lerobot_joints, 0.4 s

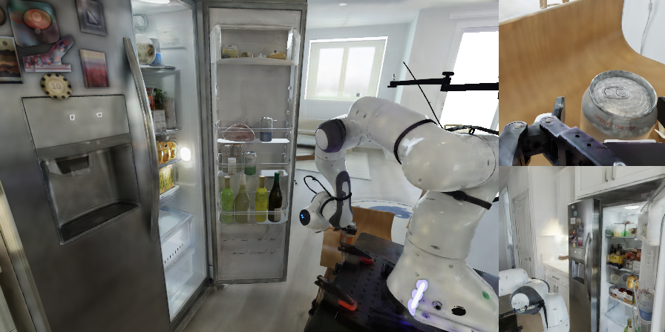R joints -32 74 -15 -93 -94 128 -12, 287 -550 685, -37 -85 -39, -91 41 -3, 88. Camera 73 629 1342, 55 -78 -30, -81 -58 2
{"j1.pos": -31.6, "j2.pos": 74.3, "j3.pos": -14.7, "j4.pos": -93.3, "j5.pos": -94.1, "j6.pos": 127.9, "j7.pos": -12.1, "grip.pos": 100}

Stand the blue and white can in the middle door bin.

{"j1.pos": -31.9, "j2.pos": 74.5, "j3.pos": -14.8, "j4.pos": -93.2, "j5.pos": -94.6, "j6.pos": 127.9, "j7.pos": -11.5, "grip.pos": 100}
